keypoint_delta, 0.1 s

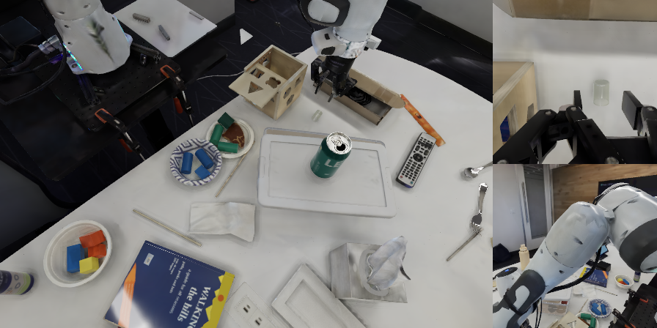R 248 640 568, -5 100 -2, 77 2 -64, 45. Camera 728, 1 89 45, 100 -1 0

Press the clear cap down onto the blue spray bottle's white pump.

R517522510470496468478494463
